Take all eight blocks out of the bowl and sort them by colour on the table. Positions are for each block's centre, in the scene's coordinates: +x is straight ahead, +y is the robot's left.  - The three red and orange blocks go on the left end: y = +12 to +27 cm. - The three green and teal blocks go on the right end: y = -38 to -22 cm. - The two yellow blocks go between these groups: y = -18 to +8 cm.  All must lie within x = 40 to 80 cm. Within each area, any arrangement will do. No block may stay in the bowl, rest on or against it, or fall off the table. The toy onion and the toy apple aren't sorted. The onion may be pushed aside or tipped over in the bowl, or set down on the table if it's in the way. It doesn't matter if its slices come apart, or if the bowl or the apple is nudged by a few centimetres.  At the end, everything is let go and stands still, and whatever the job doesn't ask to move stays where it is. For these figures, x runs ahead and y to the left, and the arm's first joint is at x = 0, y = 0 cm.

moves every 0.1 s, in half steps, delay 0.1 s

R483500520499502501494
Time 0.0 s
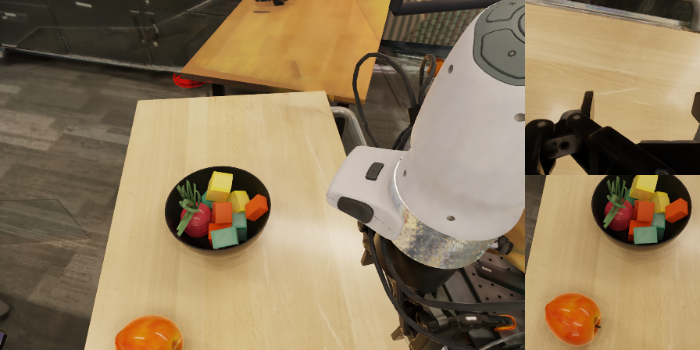C548 R535610298501600506523505403088e634499345

R466500539499502504494
R447500561497504506487
R433500575497504508491
R426500579497504511484
R423502579497504511492
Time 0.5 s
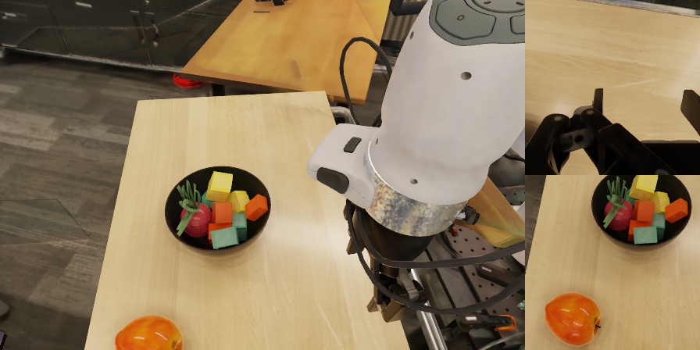C548 R530610306499600504520504402072e633499346

R423502576497504511487
R425500575497504511494
R422500575496504513494
R419498574496504513500
R418496573497504511500
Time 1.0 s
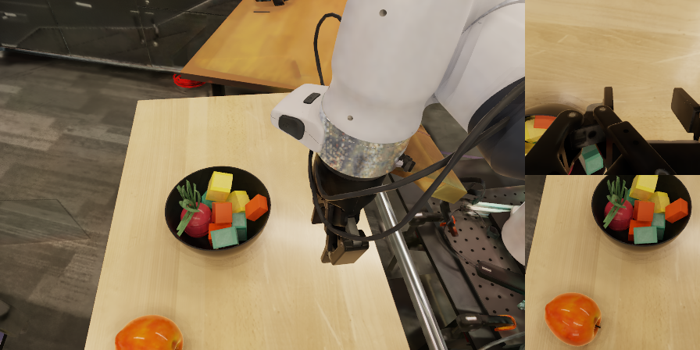C548 R519610320493600501515502401058e630499347

R416496572497504511500
R433498549499502510500
R438498545499500507500
R442498541499500507500
R443496542499500507500
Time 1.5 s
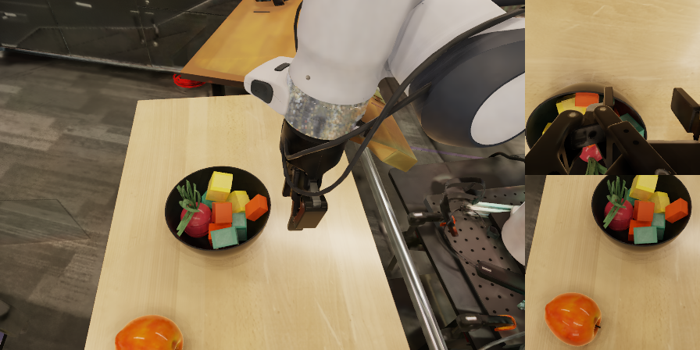C548 R509610331488599500511501401058e626499349

R452496534499500507500
R456498529497500506500
R459498524
R460498522
R460496520497500506500
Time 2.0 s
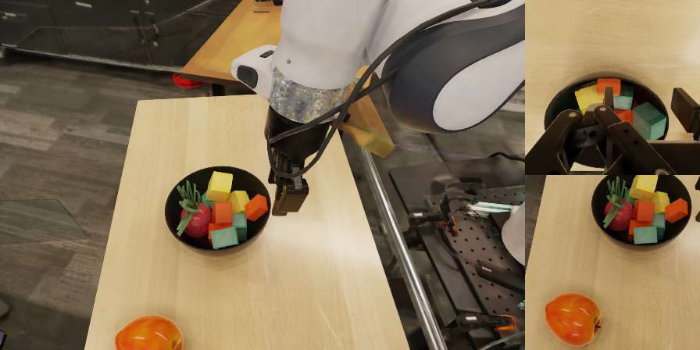C548 R504610337486599500510501401058e623500349

R462496518
R465496515
R466496517
R466496517
R469498511
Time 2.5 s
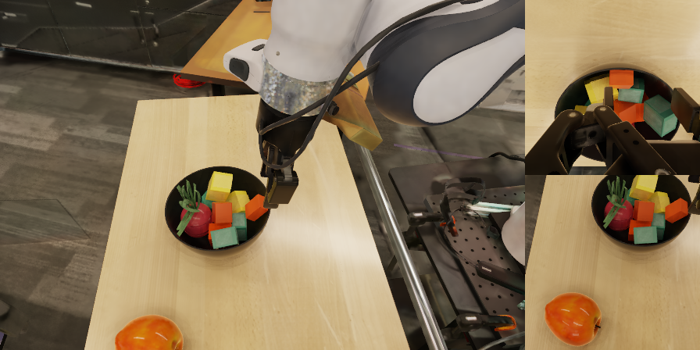C548 R501610340484599500510501400058e621500350

R473498507
R477498503
R479496501
R479496501
R482496501
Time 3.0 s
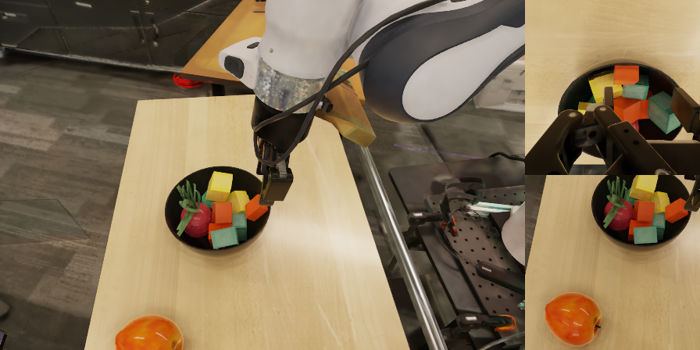C548 R499610341484599499510501400058e619500350

R487498501
R494500500
hold
hold
hold
